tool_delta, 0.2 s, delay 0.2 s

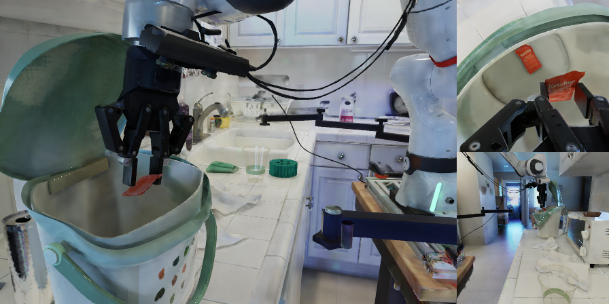R -115 145 431, -12 98 -15, -70 -19 -69, 35. Camera 374, 0 25 97, 100 0 0

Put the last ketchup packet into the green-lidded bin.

R498507557499498501465
